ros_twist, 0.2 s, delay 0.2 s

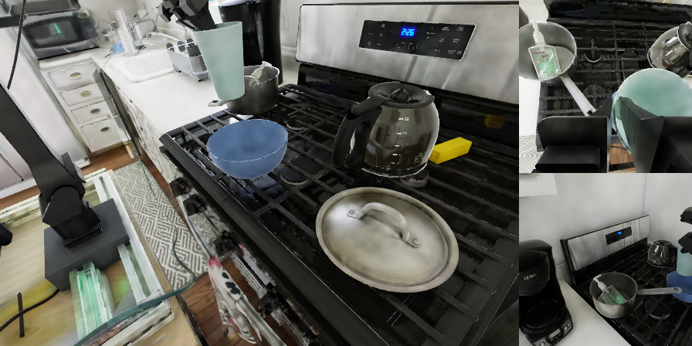R 373 -2 285, 53 -12 -84, -5 -99 11, 6. Camera 125 -503 367, 41 67 -61, 80 -59 -11

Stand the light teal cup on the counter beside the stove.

twist: {linear: {x: -0.007, y: 0.273, z: -0.001}, angular: {x: 0.02, y: -0.08, z: 0.42}}
gripper: {position: 0.000}
